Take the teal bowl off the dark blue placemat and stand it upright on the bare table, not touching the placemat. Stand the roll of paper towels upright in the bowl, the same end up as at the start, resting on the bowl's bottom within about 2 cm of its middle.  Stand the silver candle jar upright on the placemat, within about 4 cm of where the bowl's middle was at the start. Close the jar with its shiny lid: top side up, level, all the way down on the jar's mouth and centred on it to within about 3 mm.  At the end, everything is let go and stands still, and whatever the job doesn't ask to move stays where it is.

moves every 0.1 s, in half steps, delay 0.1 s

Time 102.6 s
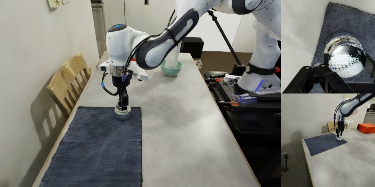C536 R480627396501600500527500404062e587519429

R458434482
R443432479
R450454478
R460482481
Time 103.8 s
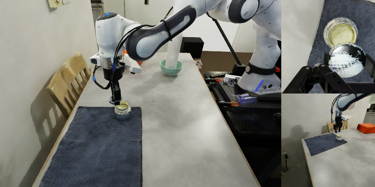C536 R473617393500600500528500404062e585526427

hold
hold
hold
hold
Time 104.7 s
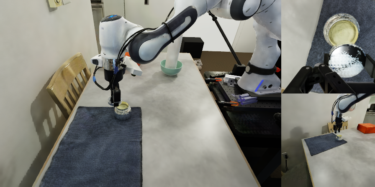C536 R472620393492600498529500404062e587520428

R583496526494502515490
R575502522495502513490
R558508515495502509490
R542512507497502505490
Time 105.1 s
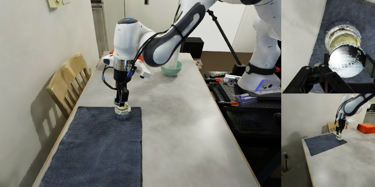C536 R479622396486599496529500404062e591510430

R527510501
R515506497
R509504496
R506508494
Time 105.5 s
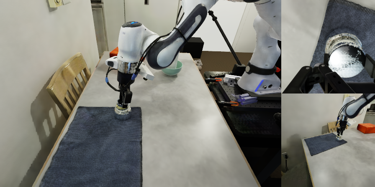C536 R480624396486599496529500404062e592509430

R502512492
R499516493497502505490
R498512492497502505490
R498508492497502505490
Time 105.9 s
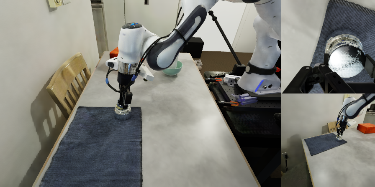C536 R480626396486599496529500404062e591509430

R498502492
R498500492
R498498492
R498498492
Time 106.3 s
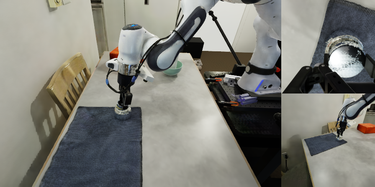C536 R480627396486599496529500404062e591510430

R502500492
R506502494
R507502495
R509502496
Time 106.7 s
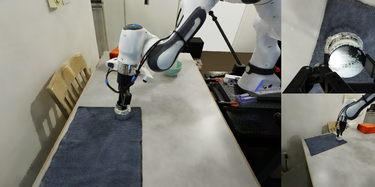C536 R479627395484599495528500404062e591510430

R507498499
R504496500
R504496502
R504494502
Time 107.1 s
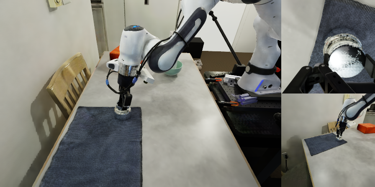C536 R480627395484599495528500404062e591510430

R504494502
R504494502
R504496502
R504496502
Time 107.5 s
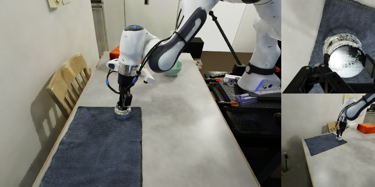C536 R480627395484599495528500404062e591510430

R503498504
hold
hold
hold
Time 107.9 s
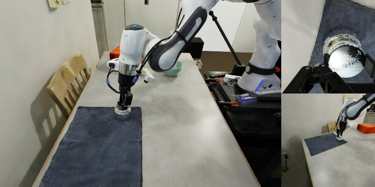C536 R480626395484599495528500404062e591509430

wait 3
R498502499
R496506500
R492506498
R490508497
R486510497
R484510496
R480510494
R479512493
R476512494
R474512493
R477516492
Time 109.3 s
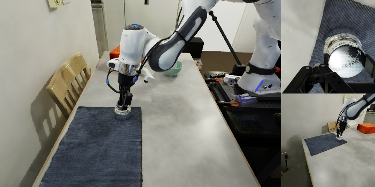C536 R480626395484599495528500404062e591509430

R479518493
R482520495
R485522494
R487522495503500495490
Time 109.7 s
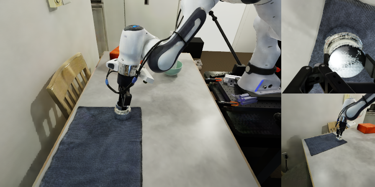C536 R479627395484599495528500404062e591510430

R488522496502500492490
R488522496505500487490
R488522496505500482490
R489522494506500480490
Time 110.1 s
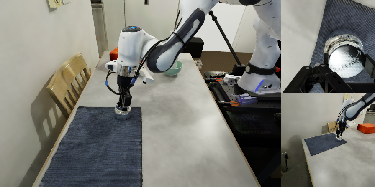C536 R480628396488599496528500404062e590512430

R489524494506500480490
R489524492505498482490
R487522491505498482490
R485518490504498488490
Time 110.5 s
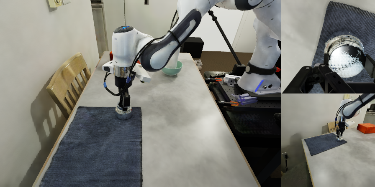C536 R481629396497600499527500404062e588516429

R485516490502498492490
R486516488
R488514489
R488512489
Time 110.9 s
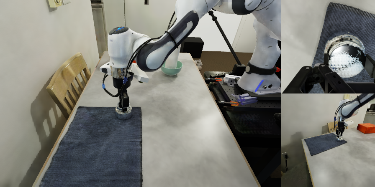C536 R481630396500600500527500404062e587519429

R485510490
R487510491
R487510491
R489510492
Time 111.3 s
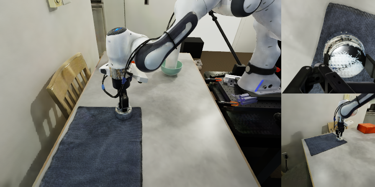C536 R480630396502600501527500404062e586521429

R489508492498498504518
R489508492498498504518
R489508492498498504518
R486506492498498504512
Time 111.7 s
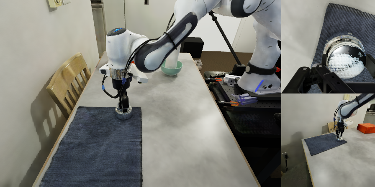C536 R481632396502600501527500404077e586522428

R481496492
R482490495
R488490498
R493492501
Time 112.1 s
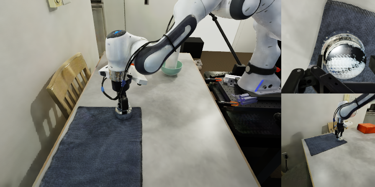C536 R479632395501600500528500404080e586523428

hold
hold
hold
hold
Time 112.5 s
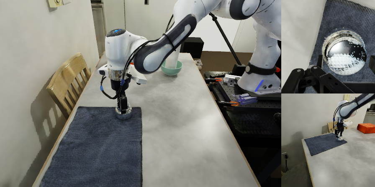C536 R479631395500600500528500404080e586523428

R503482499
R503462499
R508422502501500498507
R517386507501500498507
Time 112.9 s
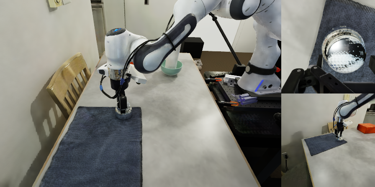C536 R477629394499600499528500404081e587521428

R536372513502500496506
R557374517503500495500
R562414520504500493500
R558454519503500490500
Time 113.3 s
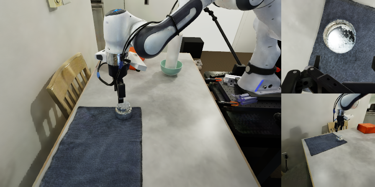C536 R477613394497600499528500404087e589514429

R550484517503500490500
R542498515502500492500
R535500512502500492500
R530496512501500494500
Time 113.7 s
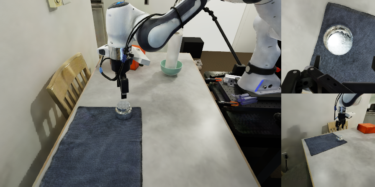C536 R480610395498600499528500404087e592509429

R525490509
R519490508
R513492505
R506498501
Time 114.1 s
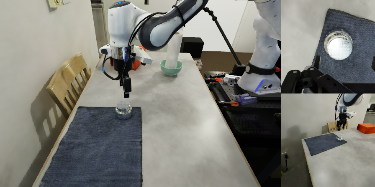C536 R483609397500600500528500404087e593507430

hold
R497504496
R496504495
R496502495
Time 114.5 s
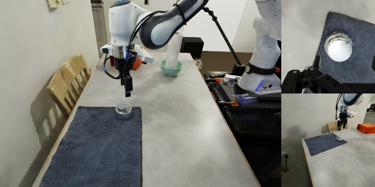C536 R484609397501600500528500404087e593506430

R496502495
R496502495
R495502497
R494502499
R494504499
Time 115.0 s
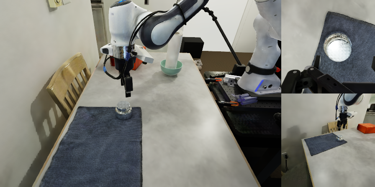C536 R484609396501600500528499404087e593506430

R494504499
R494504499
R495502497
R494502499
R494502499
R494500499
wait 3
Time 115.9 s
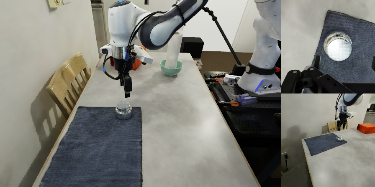C536 R483609396500600499528499404087e593507430

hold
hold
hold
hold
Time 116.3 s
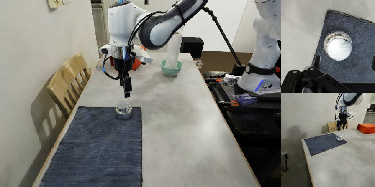C536 R483609396500600499528499404087e593507430

hold
hold
hold
hold
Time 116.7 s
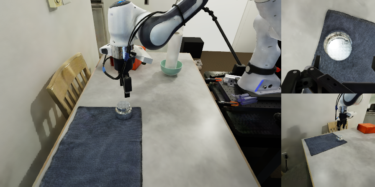C536 R483609396500600499528499404087e593507430

hold
hold
hold
hold
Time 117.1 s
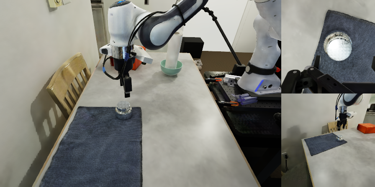C536 R483609396501600499528499404087e593507430

done
